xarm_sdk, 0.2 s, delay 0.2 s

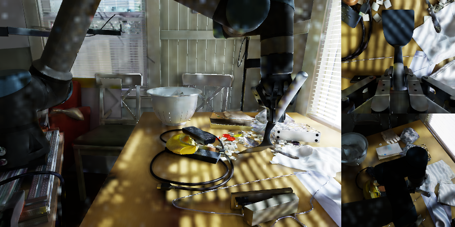R 638 -294 170, -2 -16 -99, 97 -25 2, 17. Camera 165 -668 322, 40 88 -27, 91 -41 0
arm.set_servo_cartesian([638.0, -293.7, 169.6, 178.7, 9.2, 75.6])
arm.set_gripper_position(175)

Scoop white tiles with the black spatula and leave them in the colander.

arm.set_servo_cartesian([642.3, -271.9, 156.4, 179.1, 8.1, 75.7])
arm.set_gripper_position(2)
